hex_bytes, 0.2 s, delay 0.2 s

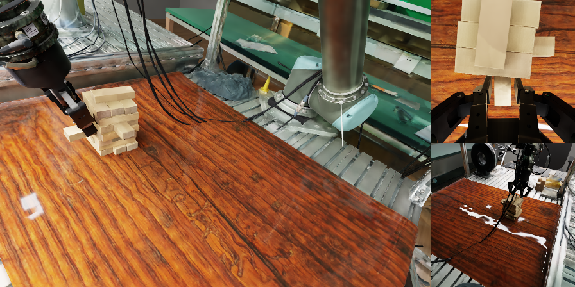R -183 302 385, 26 93 26, 70 0 -71, 36. Camera 371, 13 60 79, 98 -21 0

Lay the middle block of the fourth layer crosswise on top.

7FF7FF80580080080099B
